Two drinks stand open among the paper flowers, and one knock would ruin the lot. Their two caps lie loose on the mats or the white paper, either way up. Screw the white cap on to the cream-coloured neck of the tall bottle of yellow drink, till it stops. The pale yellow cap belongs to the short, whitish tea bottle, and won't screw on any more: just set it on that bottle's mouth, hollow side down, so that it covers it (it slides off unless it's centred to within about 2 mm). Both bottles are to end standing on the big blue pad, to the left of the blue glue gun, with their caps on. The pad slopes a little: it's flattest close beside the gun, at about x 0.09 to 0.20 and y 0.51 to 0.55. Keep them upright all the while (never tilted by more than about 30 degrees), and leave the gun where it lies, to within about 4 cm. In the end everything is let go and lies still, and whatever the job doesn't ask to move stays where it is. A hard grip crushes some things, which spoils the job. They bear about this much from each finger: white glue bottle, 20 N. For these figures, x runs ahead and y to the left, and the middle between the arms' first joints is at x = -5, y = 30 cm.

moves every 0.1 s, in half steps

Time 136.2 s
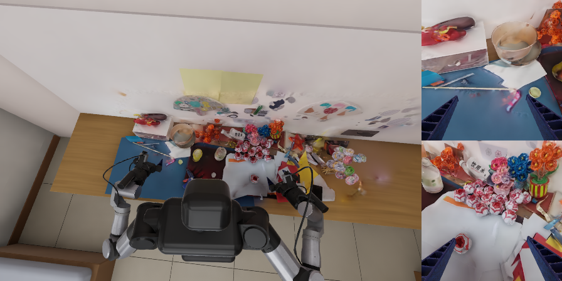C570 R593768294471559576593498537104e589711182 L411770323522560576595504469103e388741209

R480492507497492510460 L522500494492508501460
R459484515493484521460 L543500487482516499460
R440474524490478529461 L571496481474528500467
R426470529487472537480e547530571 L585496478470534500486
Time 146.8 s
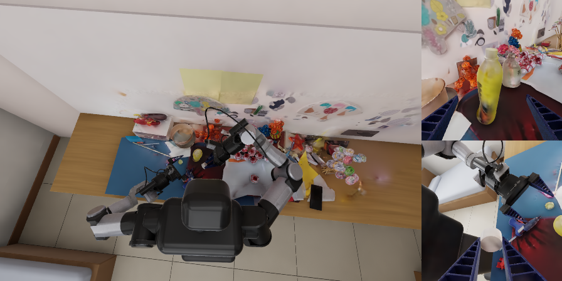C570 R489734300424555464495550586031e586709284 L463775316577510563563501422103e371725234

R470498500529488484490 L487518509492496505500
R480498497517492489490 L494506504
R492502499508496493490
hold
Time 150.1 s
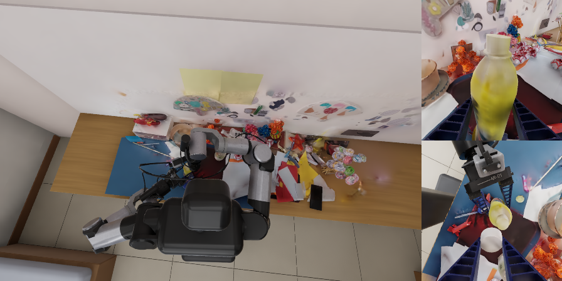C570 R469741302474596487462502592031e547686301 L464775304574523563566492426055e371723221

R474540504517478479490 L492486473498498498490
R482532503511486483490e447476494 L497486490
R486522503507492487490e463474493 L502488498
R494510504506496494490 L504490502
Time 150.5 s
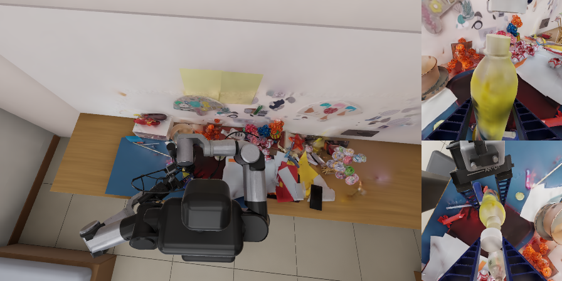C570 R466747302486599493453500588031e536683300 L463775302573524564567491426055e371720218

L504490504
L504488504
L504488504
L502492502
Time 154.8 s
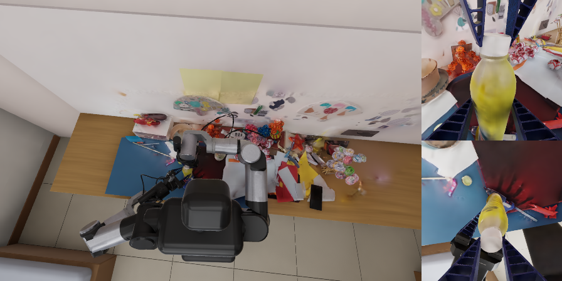C570 R464755304486599494588510454031e539683300 L464774302573523564567492426053e371720218

R499508490490560497490
R499508490490562497490
R499508490488562495490e508510501
R500500500500500500490
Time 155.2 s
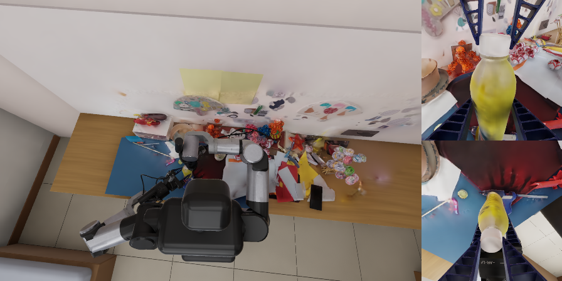C570 R464755304486599495564505424031e541683300 L464774302573522564567492426054e371720218

R500500500500500500490
R500502498496520498490 L500504498
R500504498498506500490 L500506496
R500504498 L500506496
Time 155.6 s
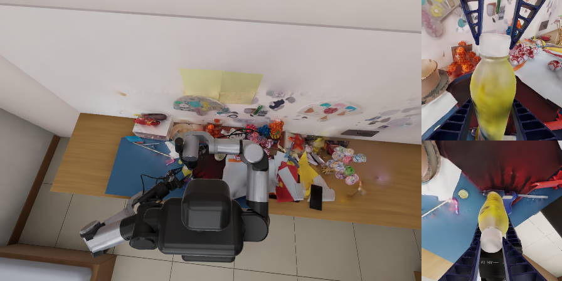C570 R464755304486599495561505421032e542683300 L464773302573522564567492426054e371720218

R500504498 L498504496
R500504498496516498490 L500504496
R500504498494532498490 L500504498
R500502500496538498490
R498502500496538498490
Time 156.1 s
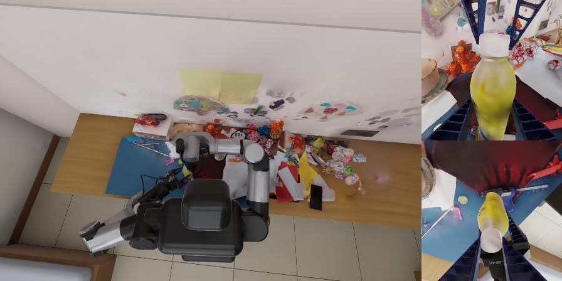C570 R464755303486599494541501409032e542682300 L464774302573523564567492426053e371720218

R500500500500500500490
R500500500500500500490
R500500500498512500490
hold
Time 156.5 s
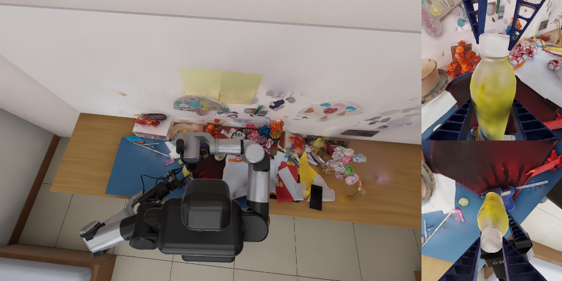C570 R464755303486599495537500407032e543682300 L464773302574523564567492426054e371720218

hold
L498504500
hold
R500500500
R500498500
R500496500
R500494500
R500494500
R500492500
R500492500
R500494500
R500500500 L498504498
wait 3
R500500500500500500514
R500500500500500500511
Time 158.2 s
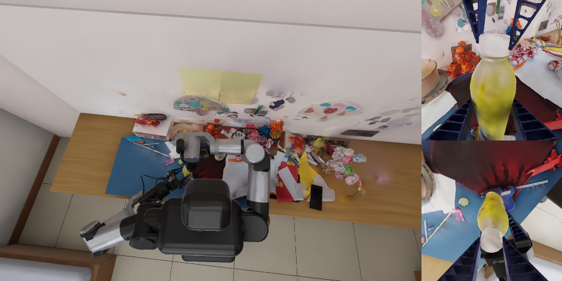C570 R464755303486599494537500407037e543682300 L464774302573523564567492426053e371720218

R500500500500500500508
L504490502
L504490502
L504492502
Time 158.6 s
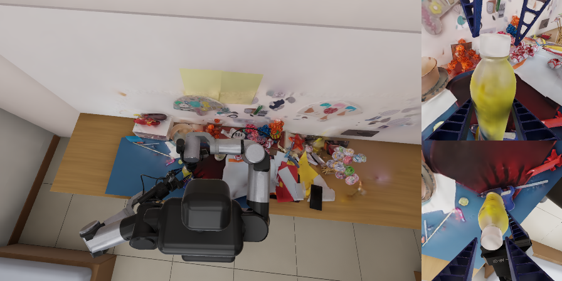C570 R464755303486599494537500407042e543682300 L463774302573523564567492426053e371720218

R500496500 L502494502
R502492500 L502496502
R504472502502498500500 L498498500
R506456504 L496498496
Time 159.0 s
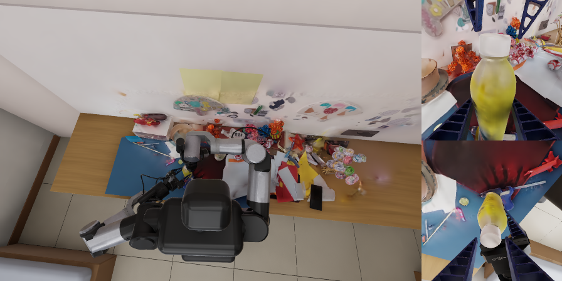C570 R465752303486599494538500407042e543681300 L464774302574523564567492426053e371720218

R500460506508482499515 L480498479502498500490
R501474508516470499515 L465498464506496500490
R496496506522460498508 L446500442508494499490
R494514504524452498500 L427502427508492499490
